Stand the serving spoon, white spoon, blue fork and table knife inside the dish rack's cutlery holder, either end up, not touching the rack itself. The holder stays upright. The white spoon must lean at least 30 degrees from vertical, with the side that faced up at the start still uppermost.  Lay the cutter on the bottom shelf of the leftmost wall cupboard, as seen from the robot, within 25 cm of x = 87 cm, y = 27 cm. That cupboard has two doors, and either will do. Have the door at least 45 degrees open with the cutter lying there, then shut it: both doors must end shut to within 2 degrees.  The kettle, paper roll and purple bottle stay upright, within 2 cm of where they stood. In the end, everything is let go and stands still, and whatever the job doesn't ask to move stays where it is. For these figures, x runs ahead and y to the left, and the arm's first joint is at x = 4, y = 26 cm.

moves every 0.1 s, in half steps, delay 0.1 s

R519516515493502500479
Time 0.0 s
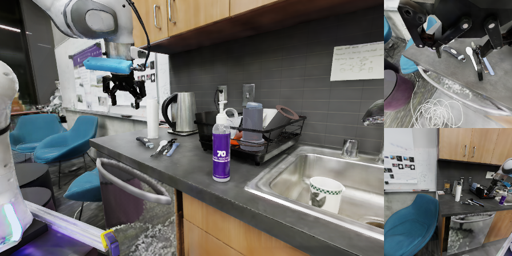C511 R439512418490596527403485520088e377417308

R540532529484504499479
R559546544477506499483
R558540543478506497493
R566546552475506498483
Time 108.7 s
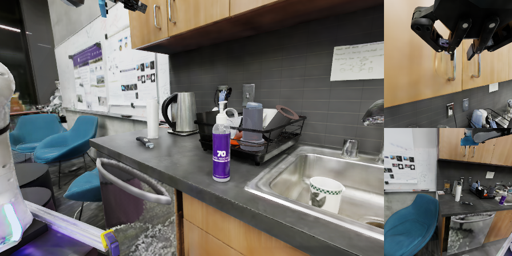C511 R449402491587538532465501594035e382409355

R557524538
R555522537
R538514530
R520506523
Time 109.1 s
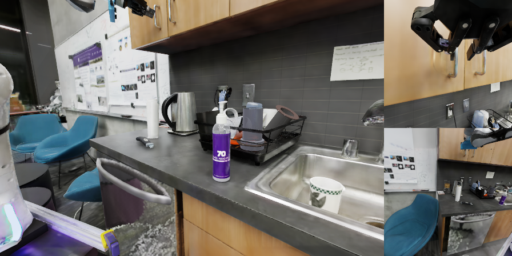C511 R457406494587538532465502594035e385409358

R507500519
R502496516
R501498513504498501464
R502502508504500501464
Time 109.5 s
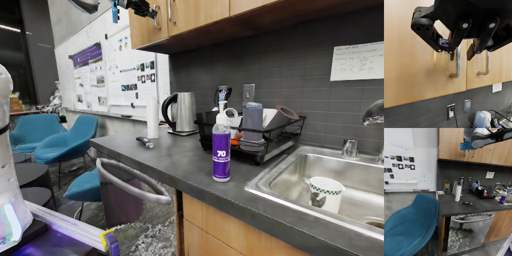C511 R459406496587538532464502593035e386409359

R501504506502500501468
R498504503502500501478
R499502497500502500488
R501502496500502500489
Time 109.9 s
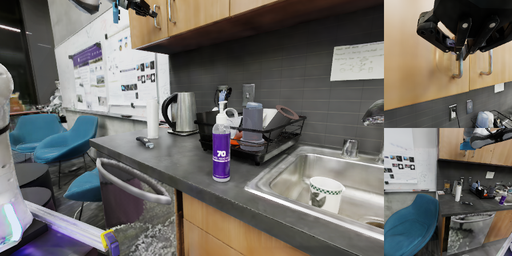C511 R459406497586537534463501593011e386409360

R501502496500502500489
R501502496500502500489
R501502496
R501502496
R501502496
R501502496
R480502479
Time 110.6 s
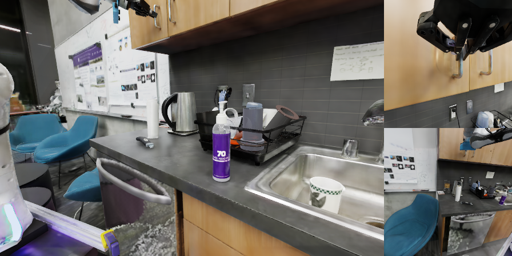C511 R459406497586537534463500593011e386409359

R460502463
R435504449
R414504438
R401504432
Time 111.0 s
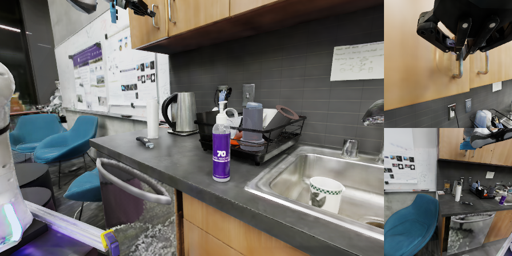C511 R456406495587537532465500594011e385409358

R390504431
R385504435
R380504439499494502490
R406504454499494502490
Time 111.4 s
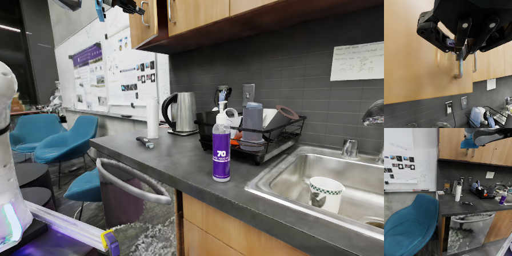C511 R446406488588537531467500594011e381408351

R405504463499492502490
R402504466499492502490
R394504468498494503490
R410504473498494503490
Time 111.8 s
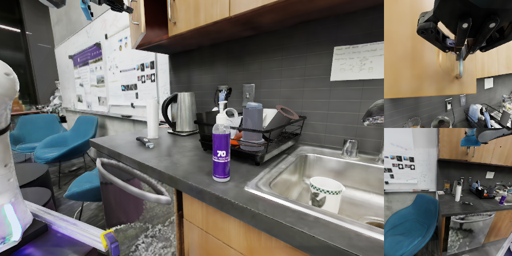C511 R433406482588536531467500594011e377408345

R404504479498494503490
R399504483497492501490
R390504484497492501490
R410504488498492503490
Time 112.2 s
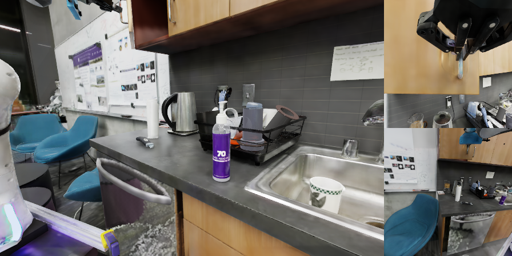C511 R421406480588536531467500594011e375409343

R405504494498494503490
R403504498498494503490
R393504501497496505490
R412504502495496504490
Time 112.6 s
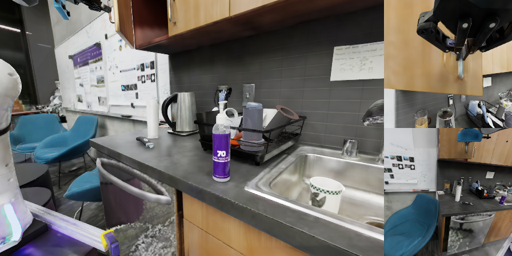C511 R409406479588535532466499594011e373409342

R411504508495496504490
R407504513495498504490
R405504516495498504490
R415502515
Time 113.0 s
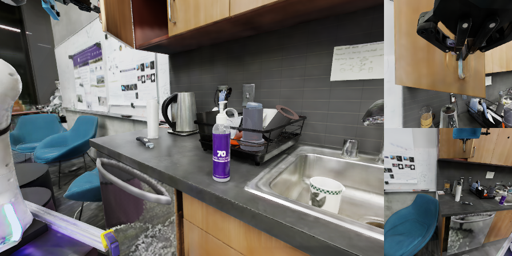C511 R398406480587536533465499594011e373409346

R423504518495496504490
R430502518495496504490
R437502518496498502490
R440502518496496502490
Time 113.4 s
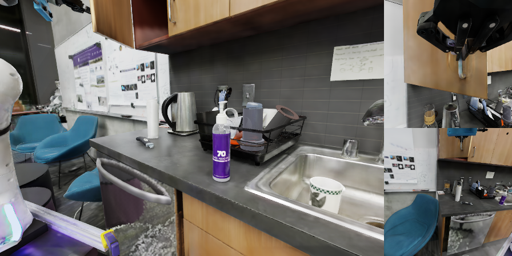C511 R389406482588536532466499594011e373409352

R444502518495496504490
R450504517495494504490
R453504517495494504490
R456504516495494504490
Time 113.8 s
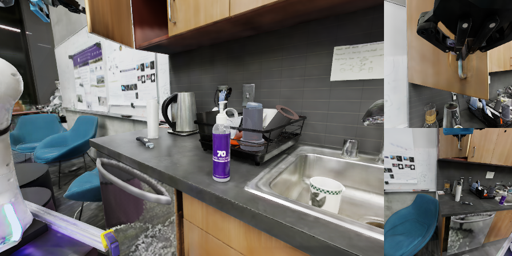C511 R385406483588536531467499594011e374410357

R456504516495494504490
R456504516495492504490
R462504513495492504490
R466504511495492504490
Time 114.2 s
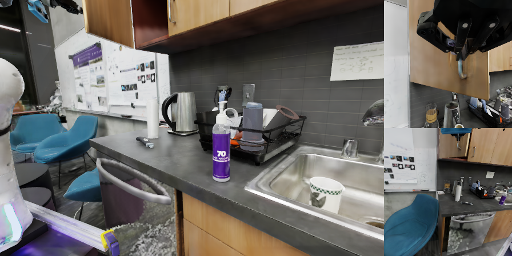C511 R382406484588536531467499594011e374410360

R472504510495492504490
R474504509496494502490
R476504508496494502490
R476504508496494502490
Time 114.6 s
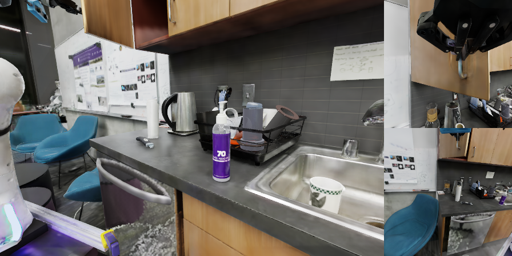C511 R381406485588536531467499594011e374410361

R478504507496494502490
R483504503496494502490
R490502501
R497502498
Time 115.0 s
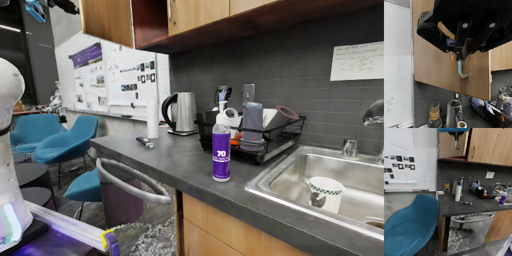C511 R379406486587537533465499594011e374410362

R499502497
R499502497
R499502497
R499502497
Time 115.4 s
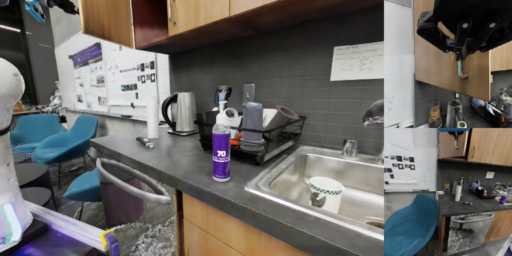C511 R378406486587537533464500593011e374411362

R501502496
R501502496
R502502497
R502502497
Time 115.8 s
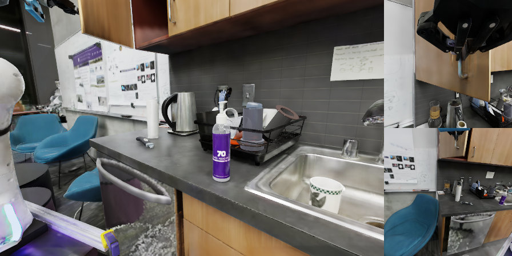C511 R378406486586537534464500593011e374410362

R502502497
R503502495
R503502495500502500515
R503502495500502500515
R503502495500502500515
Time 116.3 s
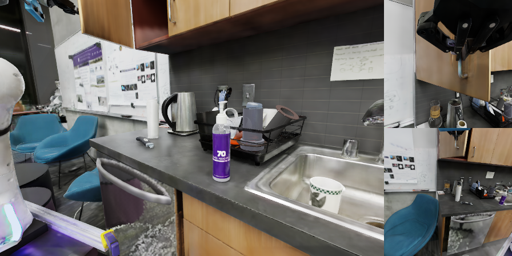C511 R378406486586539534463500593015e374410362

R507494497502502497507
R508492498503502495500
R510494499
R509494501
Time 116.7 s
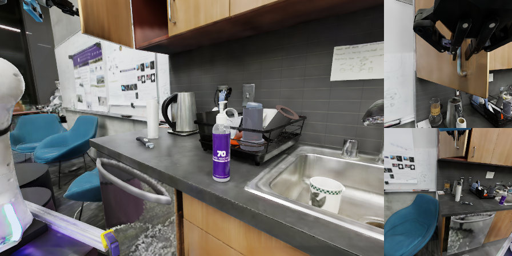C511 R377407485585539534463501593026e374410361

R511494502
R508494503
R507494504
R503496502
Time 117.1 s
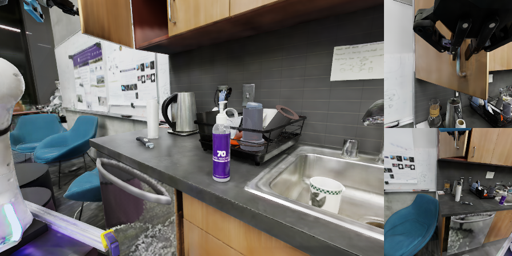C511 R378406485586538533464501593026e374410361

R474490492
R445482482
R428478474
R428506464496490507506
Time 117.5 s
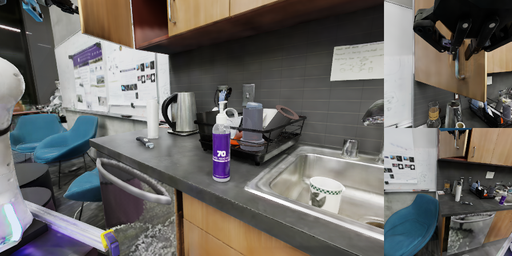C511 R376404483587535533464501593026e374410360

R438536459489482509506
R462550460488480511500
R487562455486476507509
R510570449485472504509
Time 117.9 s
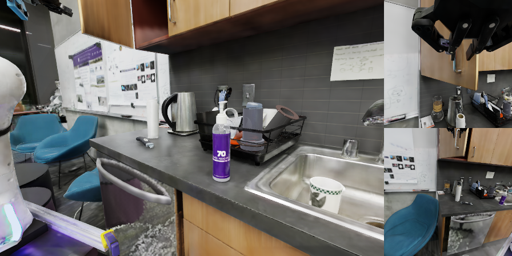C511 R367408479583539539457502590033e372410354

R523580443483470503506
R523564448487476501500
R522568445487476501505
R518576447486472503505
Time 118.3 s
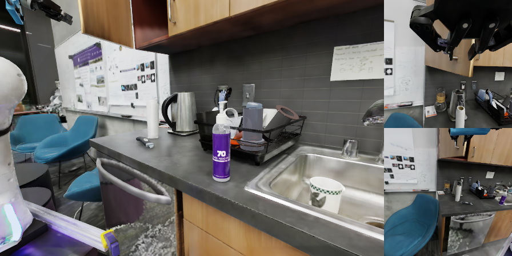C511 R369418473578543546447506584041e370410337

R517588449483468503500
R514570457485472504500
R516572458487472506504
R517576461486468507500
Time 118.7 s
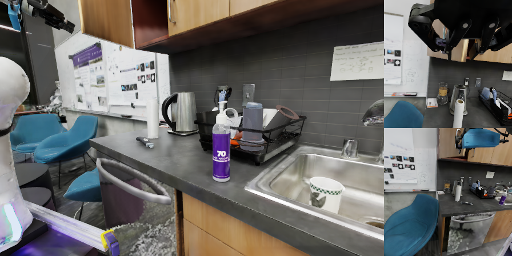C511 R374428468572546552437511577046e372412323

R520586463484464506500
R514568468487470506500
R516570470487470506505
R518572473484468506505
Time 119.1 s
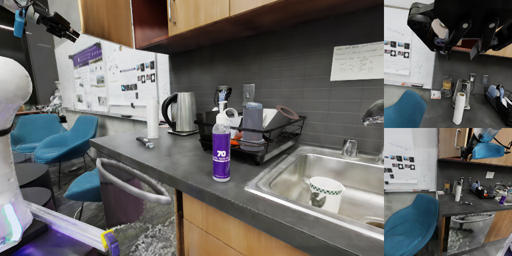C511 R379439464564551558428514568051e376415313

R524580475483464508500
R516564480486470507500
R518564483486470507500
R519566486487468506500
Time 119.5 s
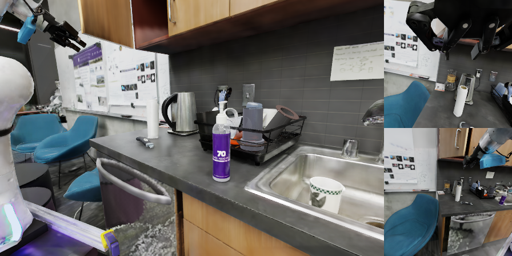C511 R385450461556556562420517557055e380418306

R527574489486464507500
R520560492488470507500
R524558492487470506500
R527558496488468504500
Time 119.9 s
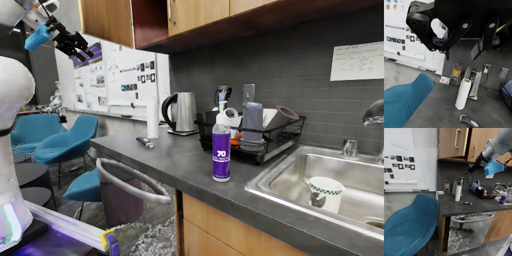C511 R391460460546561564413518545055e385420302

R534566499487466506500
R526552501491472503500
R528552502489470502500
R528554504489468502500
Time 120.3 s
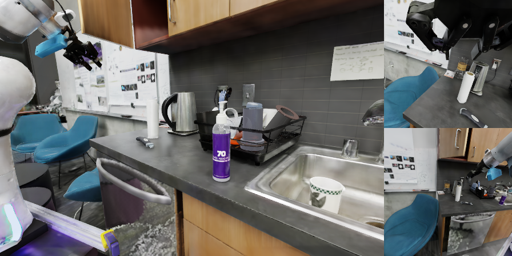C511 R398470459536567565407517533055e389421300

R537562506489464502500
R530548506492472502500
R532552507490470501500
R532556509490470501500
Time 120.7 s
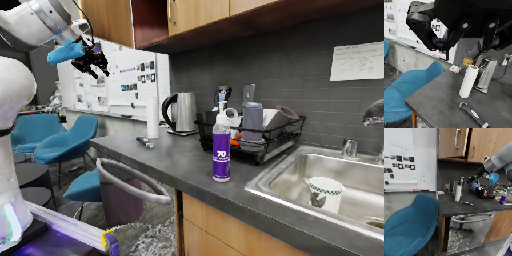C511 R404480458526571566403517520055e395422301

R540564512487466501500
R533552515490472501500
R535554516489472502500
R538558518489470502500
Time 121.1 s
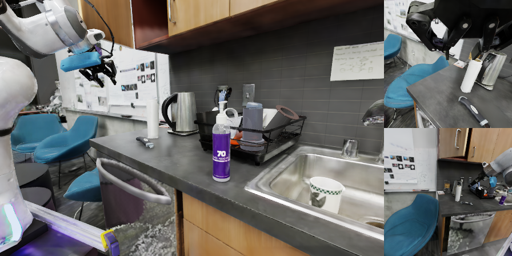C511 R411489457516575564402516506055e401422302

R547568517486466503500
R537554517489472502500
R540552519489472502500
R546552521490472501500
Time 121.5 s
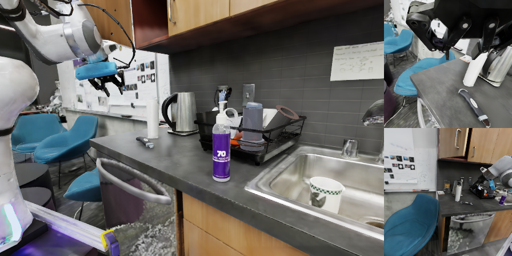C511 R417499456506579561401514492055e410423305

R557560523489470502500
R551546524490476501500e567508547
R553548526490474501500e569512548
R557552523488472499500
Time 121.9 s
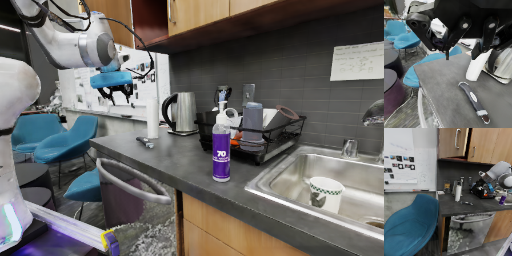C511 R423509456497582557403511479055e418425309

R566562520486470500500
R557548519488476499500
R559550520488474499500
R560552518486472500500
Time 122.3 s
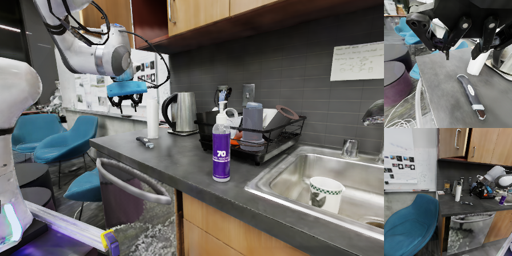C511 R429518457489584552406508467055e428428314

R564558516486470500500
R555544518489474502500
R550536519491476503500
R544530517492480502500
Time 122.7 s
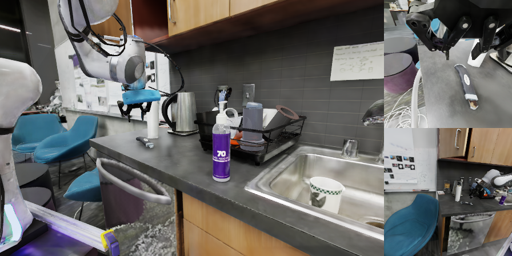C511 R436528456483588545411505455055e435431319

R542526516493480503500
R539520517493484503500
R534514518496486502500
R531510518496488502500
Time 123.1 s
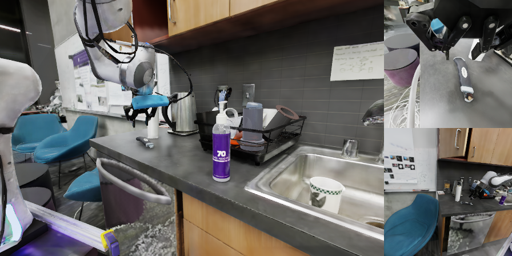C511 R441534456479589540415503448055e440435322

R528506519496488502500
R527506518496490502500
R528504519498490503500
R527504518499490502500
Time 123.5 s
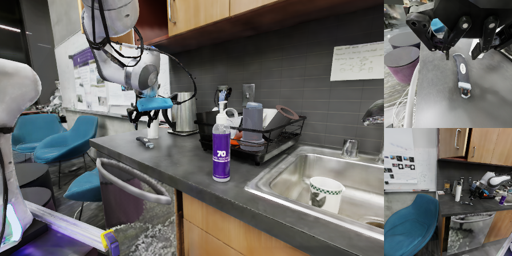C511 R443537456477590537417501445055e442437323

R525500517499492502500
R522496517499494502500
R519492518
R517490518
